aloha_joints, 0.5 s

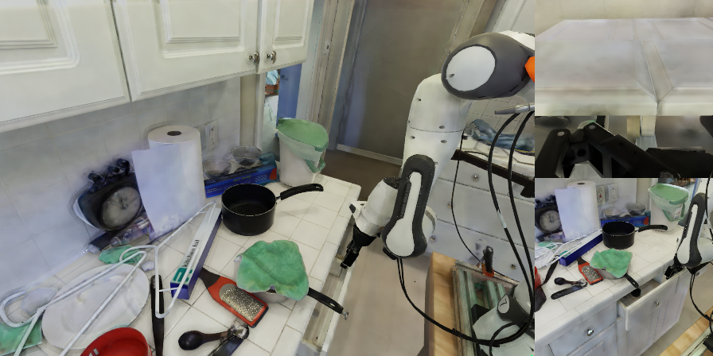R joints -25 37 -3 -151 -16 202 -11, 379 -165 -83, 20 -3 -98, -1 100 -4, 88. Camera 347 535 598, 39 -76 -52, -87 -49 6
[-0.445, 0.645, -0.058, -2.642, -0.281, 3.519, -0.188, 1.00]

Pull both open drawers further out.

[-0.450, 0.628, -0.118, -2.732, -0.299, 3.509, -0.243, 1.00]
